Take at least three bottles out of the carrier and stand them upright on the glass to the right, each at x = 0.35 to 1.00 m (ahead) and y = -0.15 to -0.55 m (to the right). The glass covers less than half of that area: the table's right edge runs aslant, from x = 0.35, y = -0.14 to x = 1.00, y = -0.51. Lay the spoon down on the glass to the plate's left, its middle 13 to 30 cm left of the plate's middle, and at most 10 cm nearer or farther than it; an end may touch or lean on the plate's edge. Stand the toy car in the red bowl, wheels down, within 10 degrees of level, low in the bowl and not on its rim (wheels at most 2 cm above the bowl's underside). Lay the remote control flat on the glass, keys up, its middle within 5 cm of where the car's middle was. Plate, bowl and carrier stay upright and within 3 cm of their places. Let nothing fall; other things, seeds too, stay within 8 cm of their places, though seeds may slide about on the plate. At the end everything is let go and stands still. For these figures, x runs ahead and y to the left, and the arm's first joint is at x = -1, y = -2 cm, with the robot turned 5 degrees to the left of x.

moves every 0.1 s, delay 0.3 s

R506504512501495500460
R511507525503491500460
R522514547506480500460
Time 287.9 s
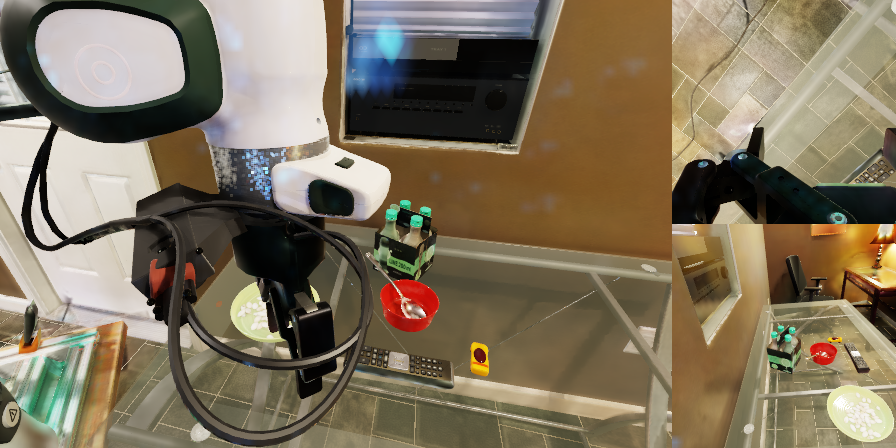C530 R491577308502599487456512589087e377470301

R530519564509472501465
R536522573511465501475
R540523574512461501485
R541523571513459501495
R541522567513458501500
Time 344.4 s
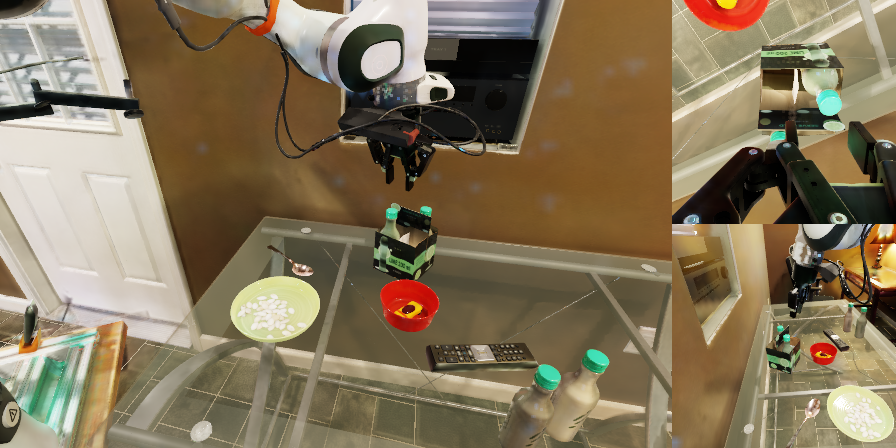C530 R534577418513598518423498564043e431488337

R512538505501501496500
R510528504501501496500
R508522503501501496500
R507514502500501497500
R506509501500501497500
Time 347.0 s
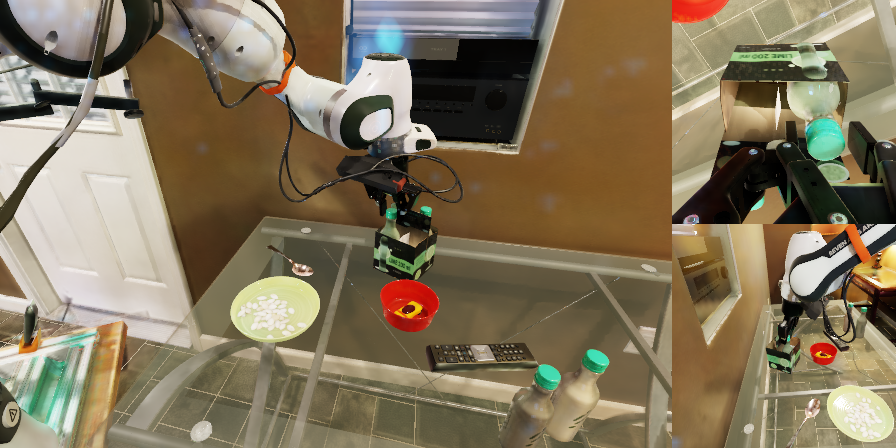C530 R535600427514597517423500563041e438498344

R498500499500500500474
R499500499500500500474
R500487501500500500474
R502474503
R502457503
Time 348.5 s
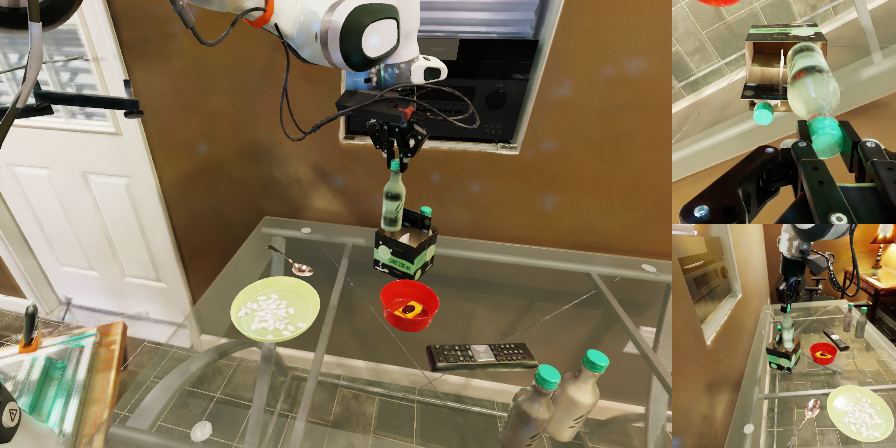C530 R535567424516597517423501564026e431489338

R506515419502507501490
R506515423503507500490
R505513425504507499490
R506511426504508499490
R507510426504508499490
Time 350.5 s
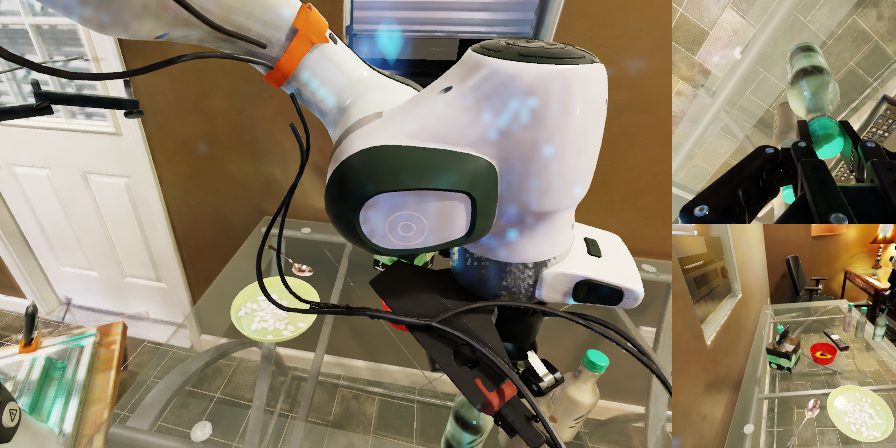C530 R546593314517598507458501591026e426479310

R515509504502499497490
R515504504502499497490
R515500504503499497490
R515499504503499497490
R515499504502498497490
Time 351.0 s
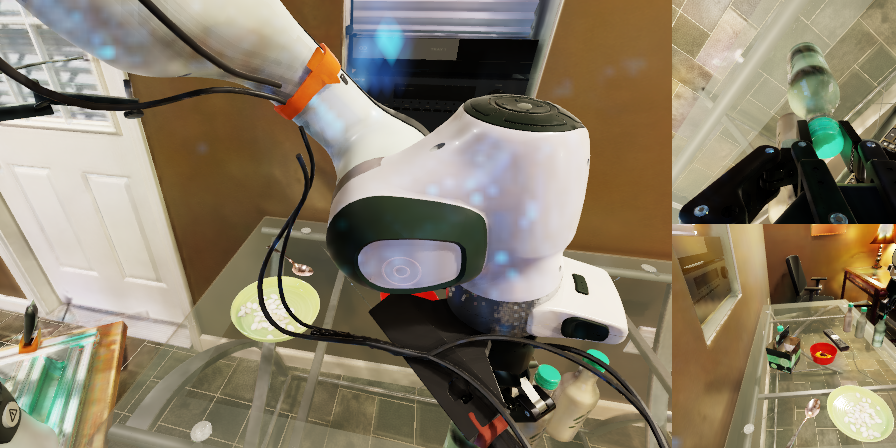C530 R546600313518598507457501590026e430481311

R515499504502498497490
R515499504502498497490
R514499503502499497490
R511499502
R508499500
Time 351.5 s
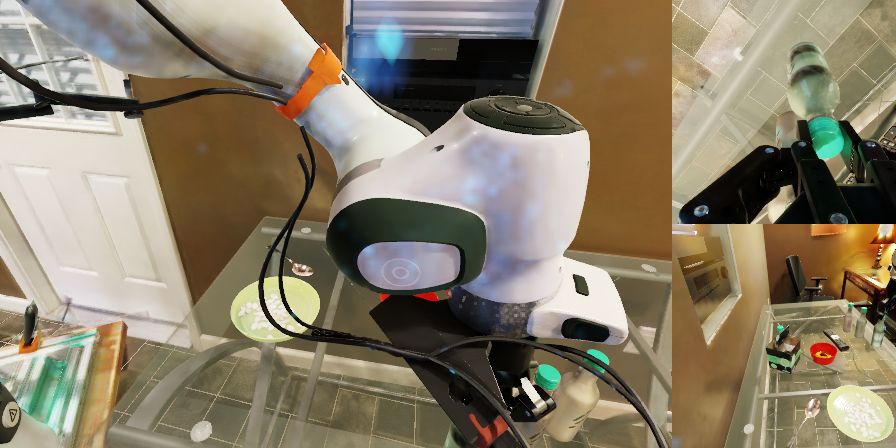C530 R547600314518598508457501590026e430481311

R504499500
R502499499
hold
hold
hold
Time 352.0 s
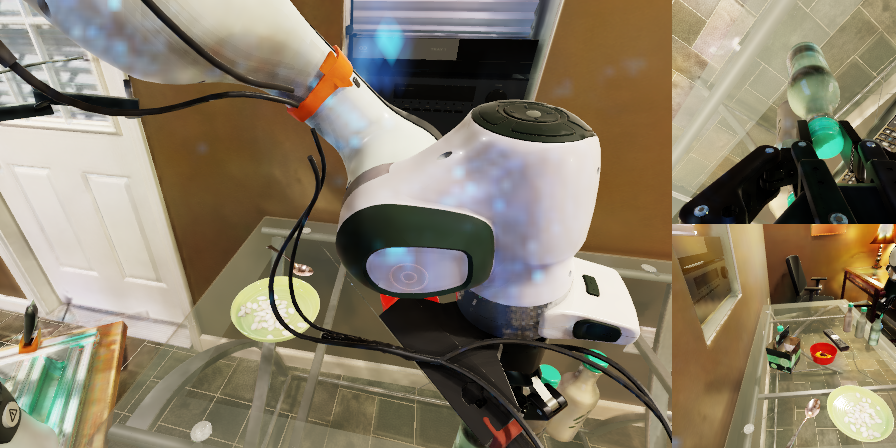C530 R550600314520597509456501590026e432482311

R498499500
R498499501
R498499501
R498499500
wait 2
R498499500500500500534
R498499500500500500534
R498499500500500500534
R498500500500500501526
R497491500500500501516
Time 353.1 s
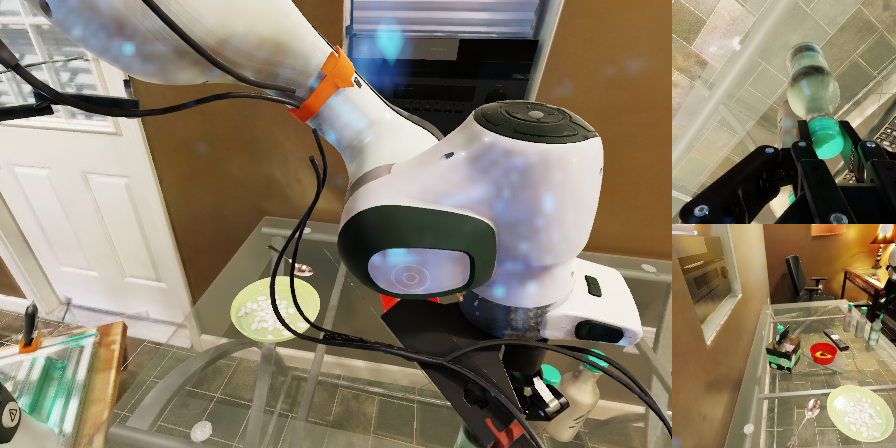C530 R550600314521597509457501590030e432482311

R497481500500500501507
R494464508
R490451515
R485455527
R482463535498500503500
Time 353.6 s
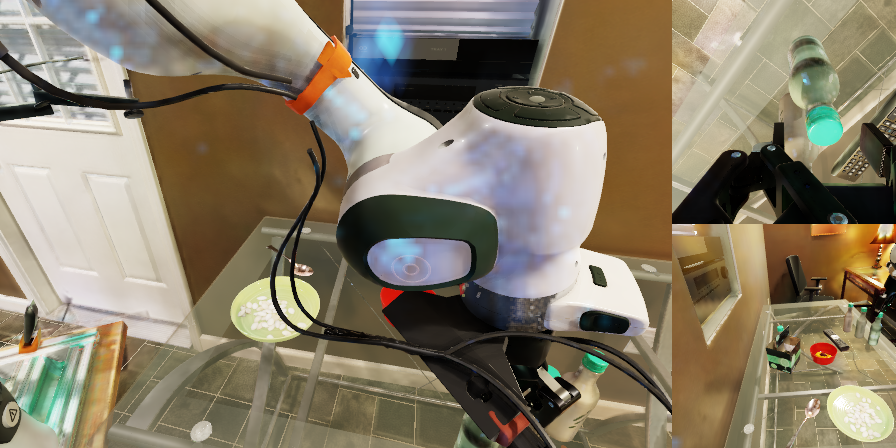C530 R551597315522597510456501590059e430481311

R481479535498501503500
R482491530497501503500
R485501516497502504500
R488505504497502504500
R491506497497502503500
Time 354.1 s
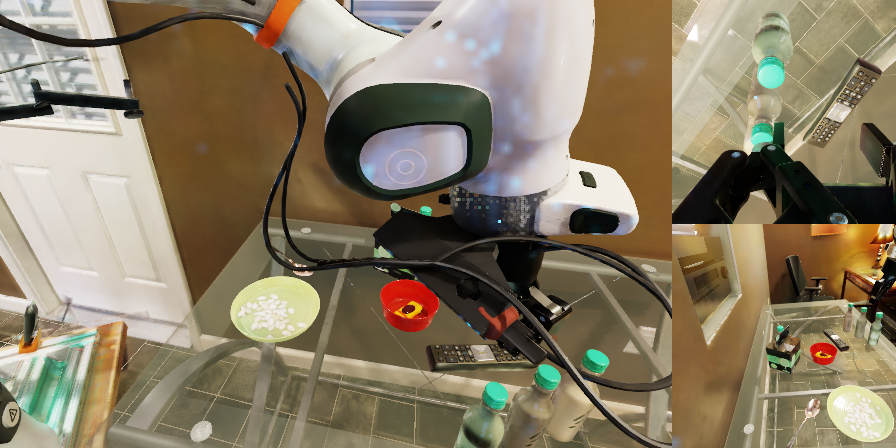C530 R549581326523597512455500589059e422477311

R492505494497501503500
R493504494497501503500
R493504494497501503500
R494503495497501502500
R496502496
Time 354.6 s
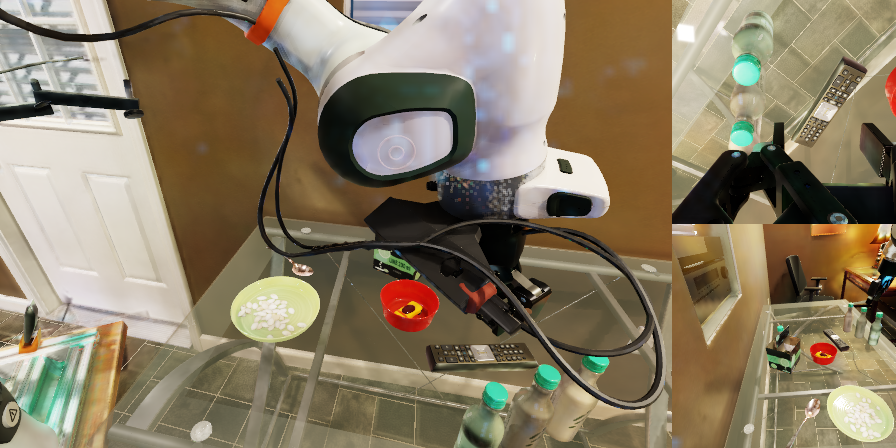C530 R547580330522597512455499589059e421476312

R498500498
hold
hold
hold
hold
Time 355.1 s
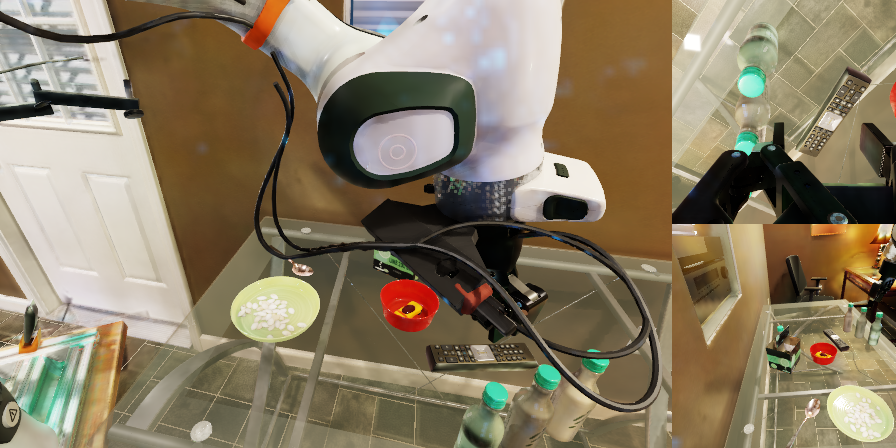C530 R545582328520598509456501590059e421476312

hold
hold
hold
hold
hold
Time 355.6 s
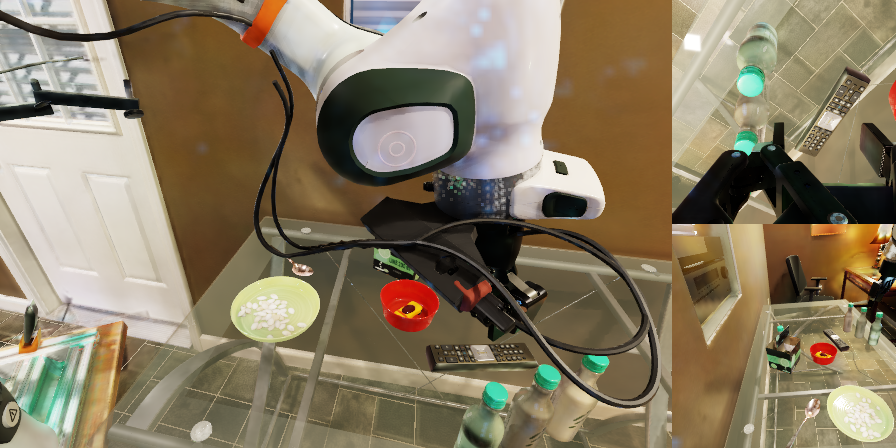C530 R545581329520598509456501590059e420476312

hold
hold
hold
hold
hold
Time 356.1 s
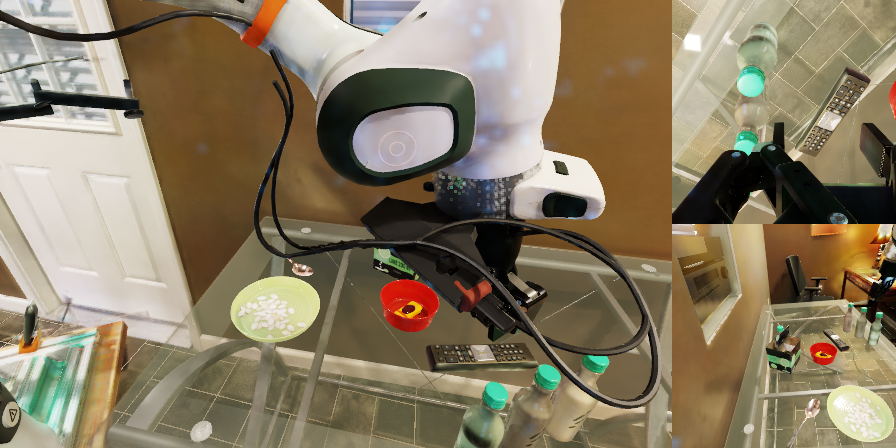C530 R545581329520598509456501590059e420476312

hold
hold
hold
hold
hold
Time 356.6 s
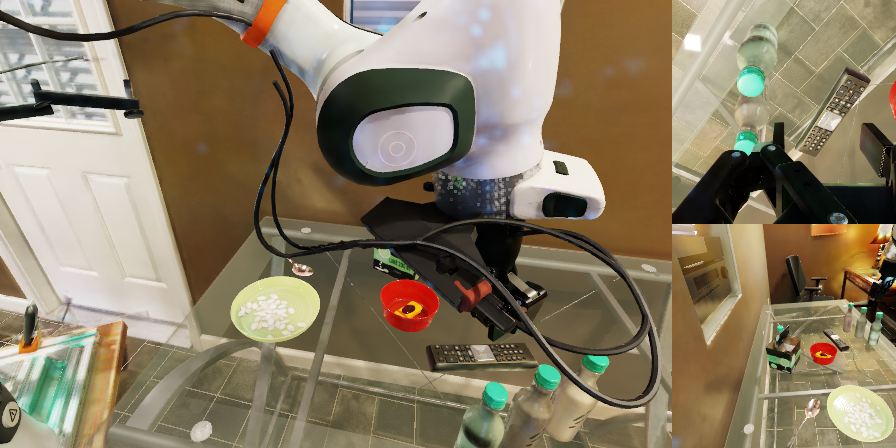C530 R545581329520598509456501590059e420476312

done
